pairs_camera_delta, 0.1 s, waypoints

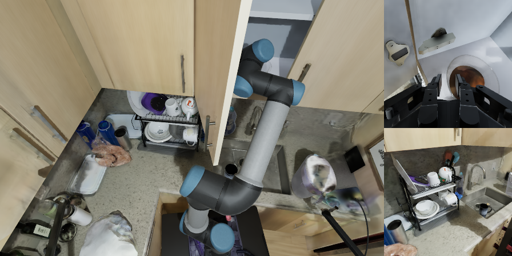R 120 -259 923, -41 0 91, 60 -75 27, 25. Camera 1300, 0 -60 -80

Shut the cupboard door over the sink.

position x=+15 y=+0 z=-31 rotation rx=+0.2 ry=+0.1 rz=+0.4 grip=+1
